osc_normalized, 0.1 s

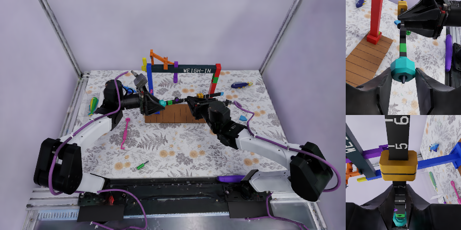R 335 -67 243, 93 28 -23, -24 2 -97, 16. L 302 60 254, 25 -96 -8, -92 -26 28, 33. Camera -199 42 899, 57 -4 -82, -3 -100 2

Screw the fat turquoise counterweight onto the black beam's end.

[0.000, 0.000, 0.000, 0.000, 0.000, 0.000, 1.00, 0.002, 0.001, -0.001, 0.029, -0.110, -0.015, 1.00]
